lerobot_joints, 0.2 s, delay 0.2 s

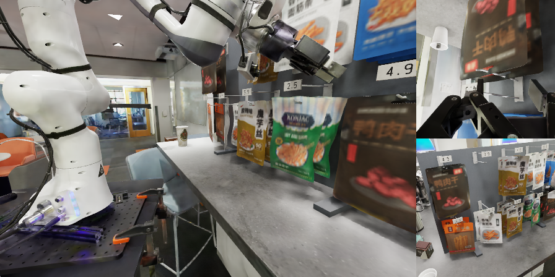R joints -14 -4 -7 -128 -79 172 81, 636 -194 349, 69 -42 -59, 50 87 -2, 60. Camera 316 -531 291, 13 97 -19, 99 -14 -3
{"j1.pos": -13.8, "j2.pos": -3.5, "j3.pos": -7.2, "j4.pos": -127.8, "j5.pos": -78.6, "j6.pos": 171.6, "j7.pos": 81.4, "grip.pos": 68}

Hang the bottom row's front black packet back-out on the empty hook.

{"j1.pos": -13.9, "j2.pos": 5.6, "j3.pos": -6.7, "j4.pos": -119.1, "j5.pos": -86.3, "j6.pos": 173.3, "j7.pos": 91.0, "grip.pos": 68}
